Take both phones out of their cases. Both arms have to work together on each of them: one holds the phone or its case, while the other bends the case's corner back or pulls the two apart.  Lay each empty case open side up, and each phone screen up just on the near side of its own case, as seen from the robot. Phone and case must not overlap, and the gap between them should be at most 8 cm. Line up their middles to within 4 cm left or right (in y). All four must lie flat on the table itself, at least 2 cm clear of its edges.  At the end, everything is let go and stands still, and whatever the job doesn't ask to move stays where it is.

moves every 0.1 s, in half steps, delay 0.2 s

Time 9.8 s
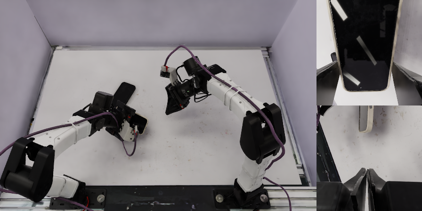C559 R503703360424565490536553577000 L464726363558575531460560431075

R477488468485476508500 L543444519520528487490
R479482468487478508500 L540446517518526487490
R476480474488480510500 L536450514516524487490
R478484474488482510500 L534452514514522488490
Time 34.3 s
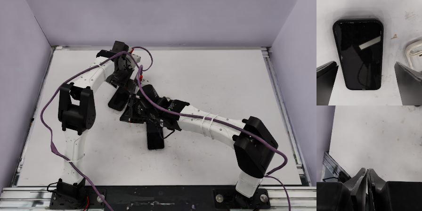C559 R463699352427557539568568529000 L459731404517594528590498455085

L500490510
L503492507
L503494507
L501496504
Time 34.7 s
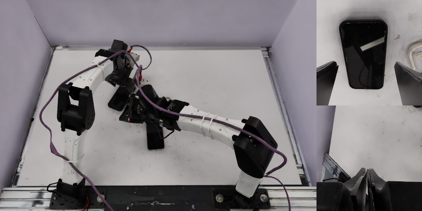C559 R462699352427556539568568529000 L458730405516594530590499456085

hold
hold
hold
hold
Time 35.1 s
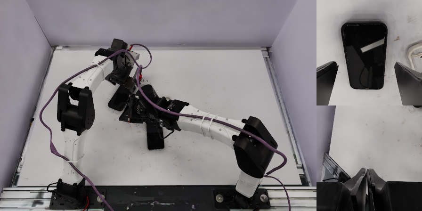C559 R462699352427556539568568529000 L458729406516594532590499456085

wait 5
L498512500
L496520499498498502500
L494536499
L495548495
L493558493493498503500
L493558491493500505500
L495546493495500503500
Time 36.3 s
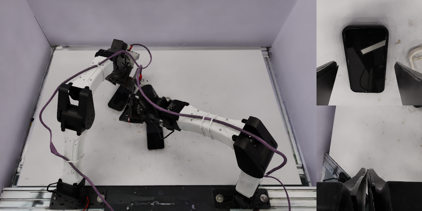C559 R462699352427556539568568529000 L458730407516593533590500456085

L495550491493500503500
L496554487491500503500
L496554487491500503500
L496558487491500503500
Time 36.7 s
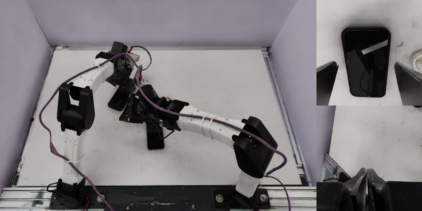C559 R462699352427556539568568529000 L458732407516593534590500457085

L496556485491500503500
L496548487491500503500
L496542489493500503500
L496538489493500503500
